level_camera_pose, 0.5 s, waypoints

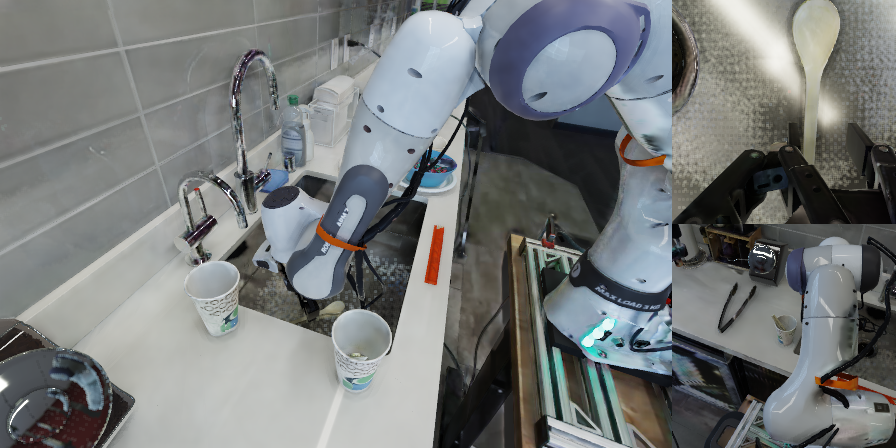R -30 651 502, 14 99 6, 43 -1 -90, 41. Camera 692, 4 61 79, 100 -6 0
R493663376514599506543499410041

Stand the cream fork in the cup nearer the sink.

R490669376513599506542500409040
